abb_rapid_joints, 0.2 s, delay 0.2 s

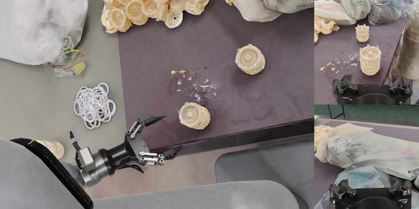R joints -132 53 109 122 50 -34 -52, 293 -454 224, 75 29 -59, 35 -94 -2, 88. L joints 145 -18 -68 -130 -37 -3 26, 241 153 57, 34 -75 -57, -91 -41 0, 87. Camera 79 -221 848, 26 44 -86, -12 -87 -48
T_ROB_R: MoveAbsJ [-131.8,53.1,109.0,122.0,50.0,-33.8,-51.7], vmax, fine, tool0;
T_ROB_R: g_MoveTo 87.7;
T_ROB_L: MoveAbsJ [145.1,-17.9,-67.8,-130.2,-37.0,-2.7,26.3], vmax, fine, tool0;
T_ROB_L: g_MoveTo 87.0;

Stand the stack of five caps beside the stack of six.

T_ROB_R: g_MoveTo 87.8;
T_ROB_L: MoveAbsJ [144.1,-13.6,-64.6,-129.7,-37.9,-3.2,22.1], vmax, fine, tool0;
T_ROB_L: g_MoveTo 87.6;
